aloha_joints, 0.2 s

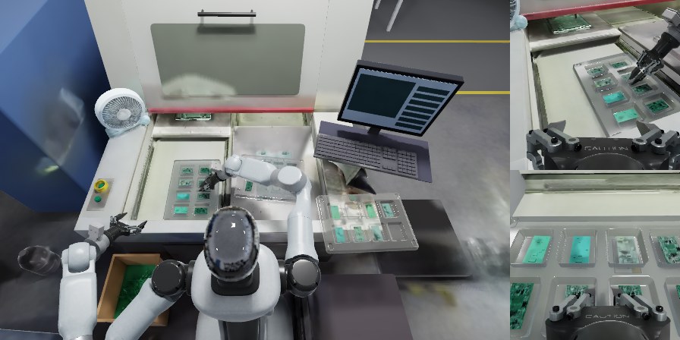R joints -149 -86 92 59 77 -13 -35, 540 235 -25, 0 68 -73, 100 1 0, 21. L joints 138 -50 -112 -122 -58 29 44, 297 457 148, 76 -28 -59, -36 -93 -3, 101. Camera -192 -49 1239, 56 -1 -83, 0 -100 1
[2.407, -0.871, -1.953, -2.135, -1.006, 0.502, 0.775, 1.00, -2.607, -1.509, 1.603, 1.031, 1.336, -0.226, -0.616, 0.21]

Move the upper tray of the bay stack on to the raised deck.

[2.407, -0.871, -1.953, -2.135, -1.006, 0.502, 0.775, 1.00, -2.619, -1.511, 1.602, 1.019, 1.331, -0.219, -0.618, 0.00]
